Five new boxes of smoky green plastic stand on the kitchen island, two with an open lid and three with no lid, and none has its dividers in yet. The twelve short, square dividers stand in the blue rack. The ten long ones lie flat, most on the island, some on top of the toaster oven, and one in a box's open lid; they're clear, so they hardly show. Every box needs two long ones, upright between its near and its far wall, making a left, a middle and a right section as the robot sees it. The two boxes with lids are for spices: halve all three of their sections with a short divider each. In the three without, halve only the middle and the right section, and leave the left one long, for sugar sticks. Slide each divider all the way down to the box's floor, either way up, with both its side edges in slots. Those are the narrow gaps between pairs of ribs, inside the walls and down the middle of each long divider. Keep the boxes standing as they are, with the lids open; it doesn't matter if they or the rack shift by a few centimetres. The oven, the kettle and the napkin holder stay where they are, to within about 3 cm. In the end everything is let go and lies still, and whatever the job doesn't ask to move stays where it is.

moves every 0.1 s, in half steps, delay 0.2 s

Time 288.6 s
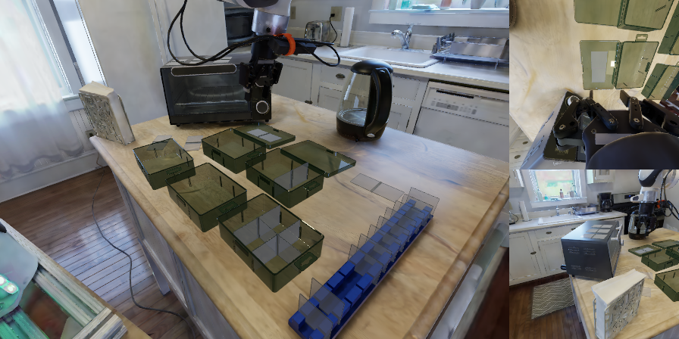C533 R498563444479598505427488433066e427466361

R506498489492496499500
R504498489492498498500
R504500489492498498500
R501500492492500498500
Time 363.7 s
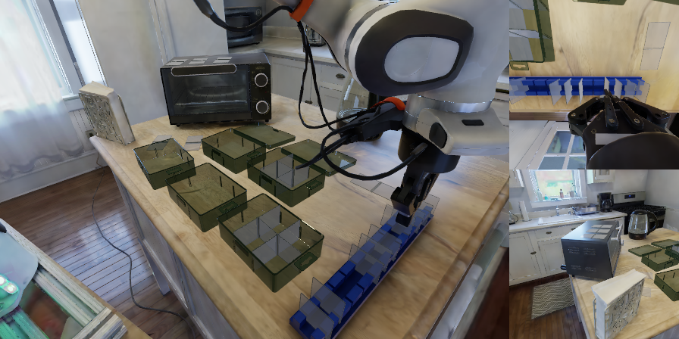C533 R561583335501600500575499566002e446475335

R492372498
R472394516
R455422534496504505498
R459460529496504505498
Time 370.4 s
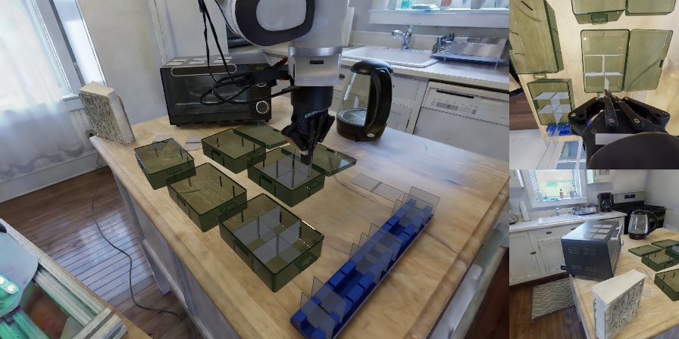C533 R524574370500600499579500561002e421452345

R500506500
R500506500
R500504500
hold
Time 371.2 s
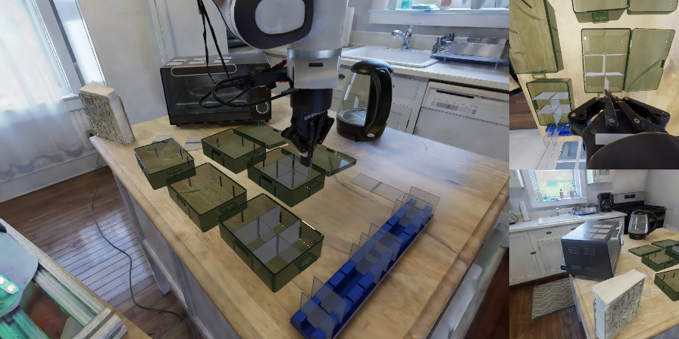C533 R524575370501600499579500561002e421452345

R499506502
R499506502
R499506502
R501506503
R501506503
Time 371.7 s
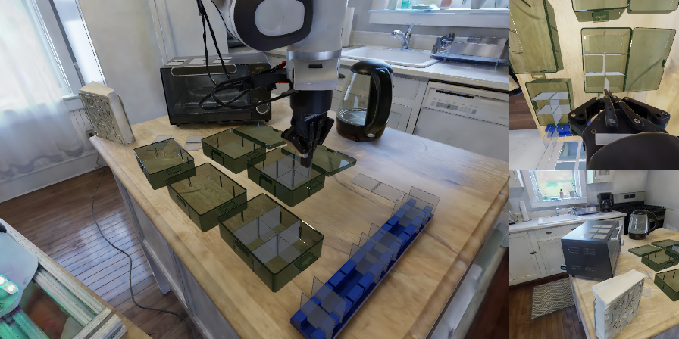C533 R523575370501600499579500561002e421452345

R501506504
R501506504
R501506504
R499506504
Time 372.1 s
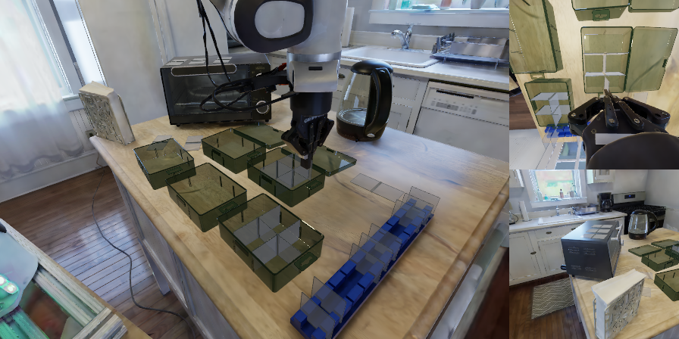C533 R524576370501600499579500561002e422452345

R499506504
R499506504
R499506504
R499506504
R499506504
R499506504
R499506504
R499506504
R499506504
R499506502
R499504502
R503496499
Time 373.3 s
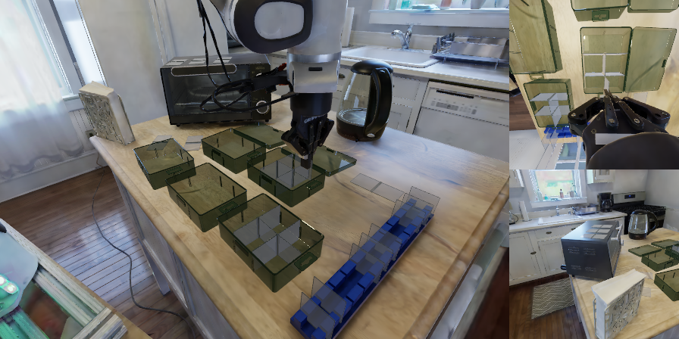C533 R523577370501600500579500561002e422453345

R504488499
R504484499
R504484499
R503484499
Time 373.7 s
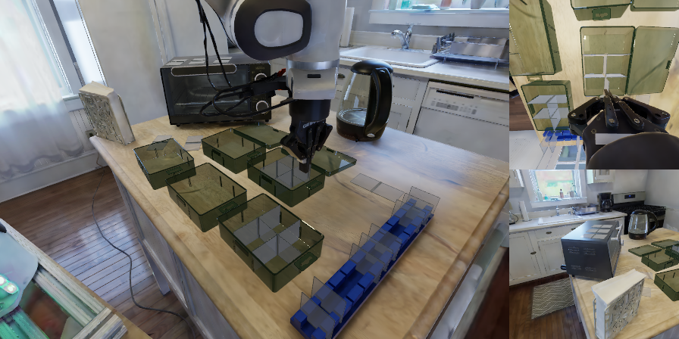C533 R523579370500600500579500561002e422453346

R501486498
R498490499
R496496499
R494500498
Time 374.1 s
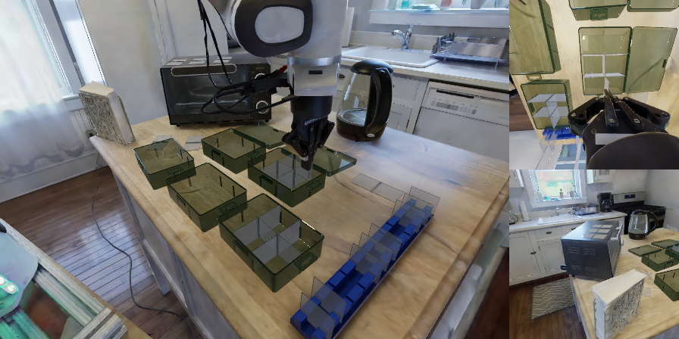C533 R524577371502600500579499561002e422453345

R494502498
R494502498
R496500499
hold
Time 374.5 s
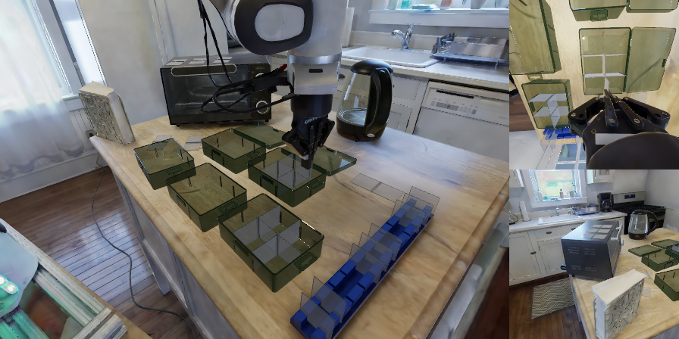C533 R524577370501600500579499561002e422453345

hold
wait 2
R501502498500496500498
R503506499500494500498
R503508499
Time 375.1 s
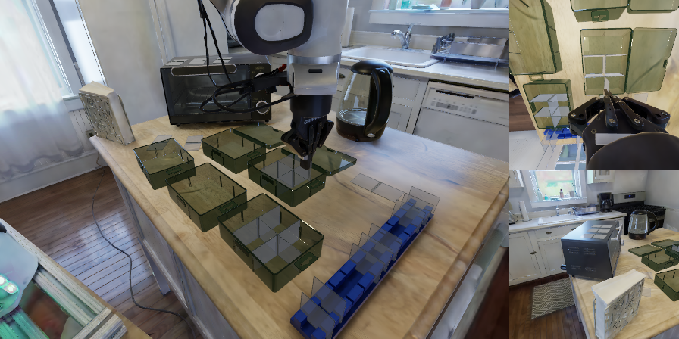C533 R524577370500600500579500561002e422453345

R503512499
R503512499
R503514499
R503514499
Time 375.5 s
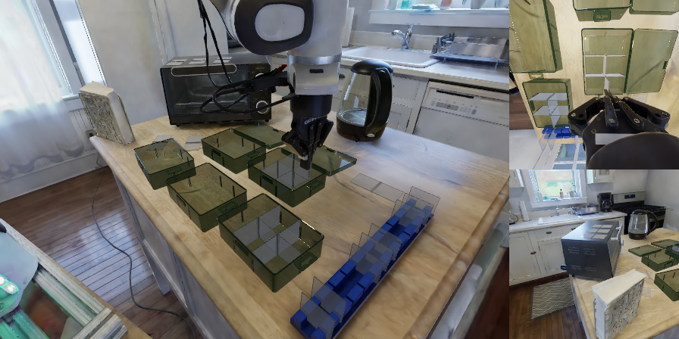C533 R523577370500600500578499563002e422453345

R503514499
R503514499
R503514499
R503514499
R504512499
R504508501
R506504502
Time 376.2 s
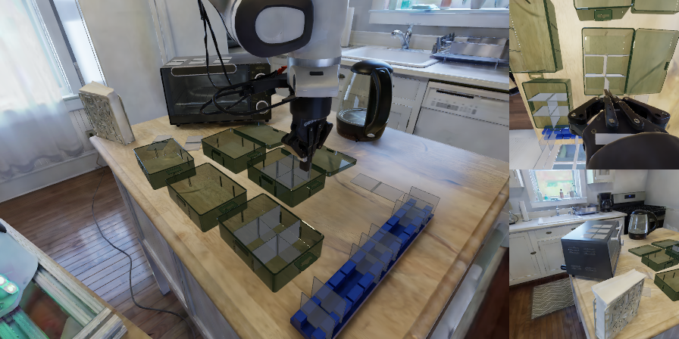C533 R523578370500600500578500563002e422453345

R508500502
R505498504
R505498504
R503498503
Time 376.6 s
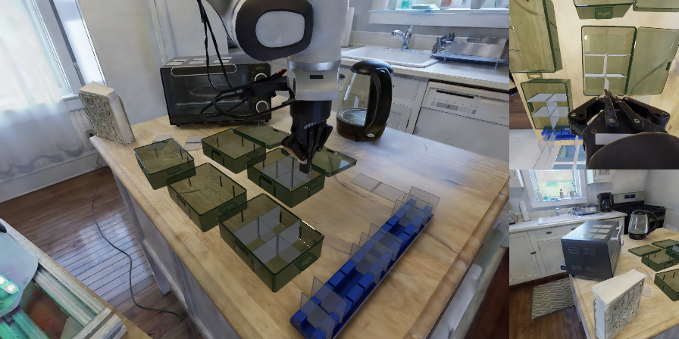C533 R523579370500600500578500563002e423453345

hold
R501500503
R501504503
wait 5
R500502500
R500504500
R500506500
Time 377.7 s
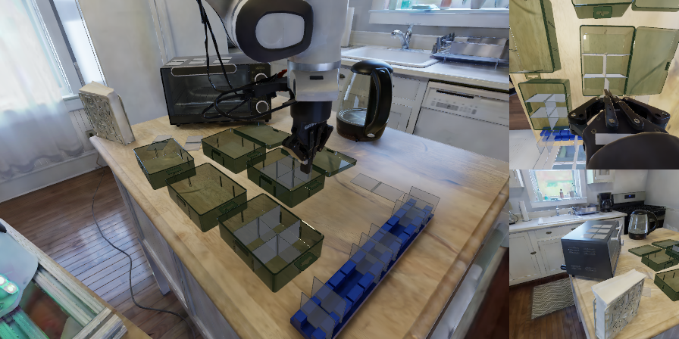C533 R524579370500600500578500563002e423454346

R500508500
R500508500
R500508500
R500506500
R500504500
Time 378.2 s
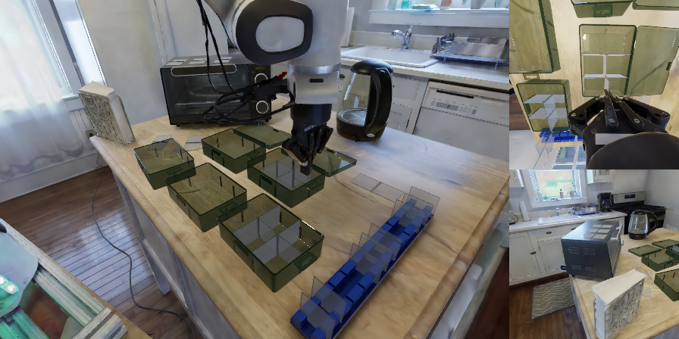C533 R524581370500600500578500563002e424454346

R500506500
R500508500
R500510500
R500510500
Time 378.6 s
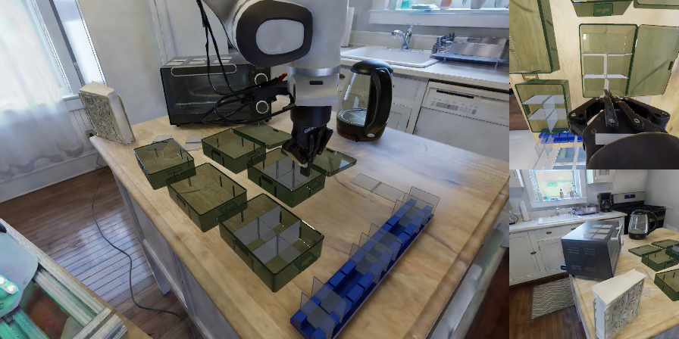C533 R524581370500600500578500563002e424455346

R500508500
R500506500
hold
hold
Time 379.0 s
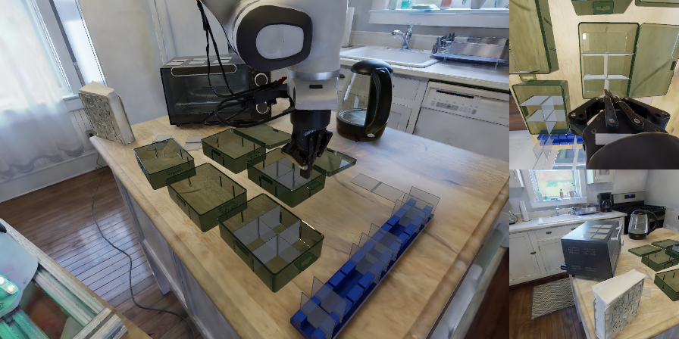C533 R524583370500600500578500563002e425455346

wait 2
R501504498
R501510498
R500516500
R498520499
R498520499
R498520499
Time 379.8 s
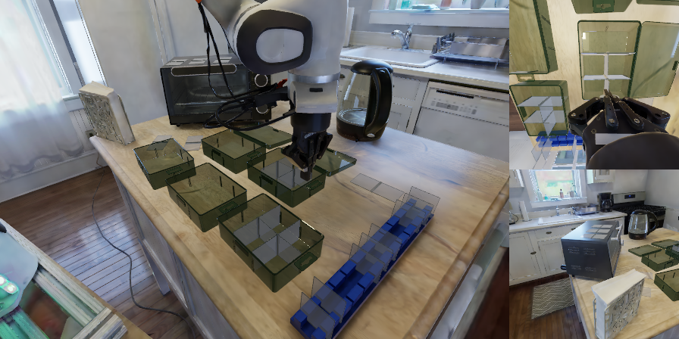C533 R524585370501600500578499563002e425456347

R498516499
R498510499
R498506499500500500520
R498502499500500500520
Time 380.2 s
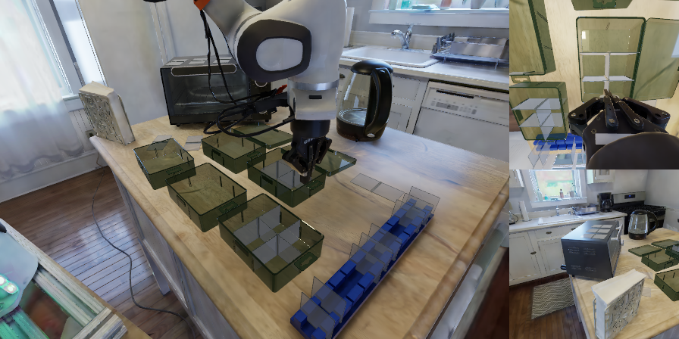C533 R524587370500600500578500563002e426457347

R498500499500500500518
R498500499500500500509
hold
hold
